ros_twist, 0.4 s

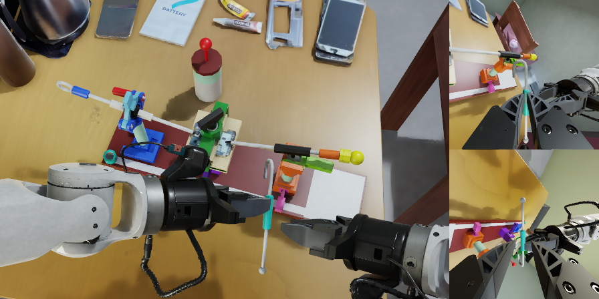R 279 -35 181, 24 86 -46, -41 52 75, 29. L 305 7 171, 25 -87 -43, -42 -50 76, 11. Camera 92 42 834, 40 4 -91, 11 -99 0

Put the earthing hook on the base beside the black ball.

right_twist: {linear: {x: -0.004, y: 0.001, z: -0.003}, angular: {x: 0.03, y: -0.08, z: 0.04}}
right_gripper: {position: 0.030}
left_twist: {linear: {x: 0.000, y: 0.000, z: 0.000}, angular: {x: 0.00, y: 0.00, z: 0.00}}
left_gripper: {position: 0.000}
